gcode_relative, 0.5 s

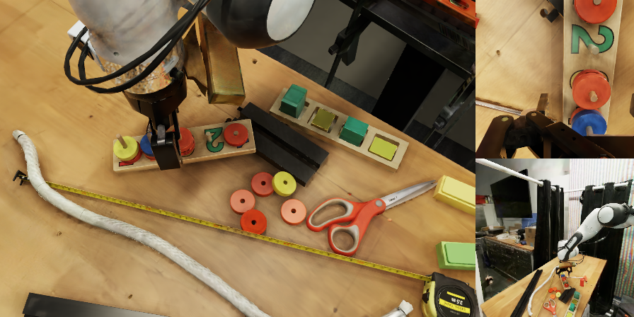R 631 -99 44, -6 1 -100, 57 82 -3, 78. Camera 766 185 555, -31 -34 -89, -74 68 0

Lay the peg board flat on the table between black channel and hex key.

G91 G1 X-0.2 Y-0.4 Z0.0 A0.0 B0.0 C0.0 S78.4
